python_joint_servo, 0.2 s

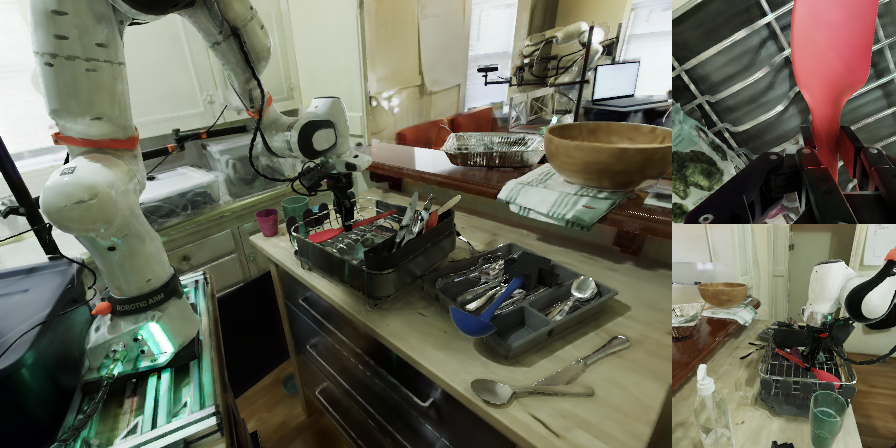R joints -4 12 18 -139 -10 153 32, 490 132 106, 5 0 -100, 16 99 1, 22. Camera 179 -651 515, 30 85 -43, 92 -38 -10
arm.servo_j([-0.066, 0.211, 0.316, -2.419, -0.173, 2.674, 0.551])
arm.gripper.move(0.022)

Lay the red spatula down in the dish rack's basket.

arm.servo_j([-0.055, 0.235, 0.299, -2.438, -0.222, 2.716, 0.562])
arm.gripper.move(0.000)
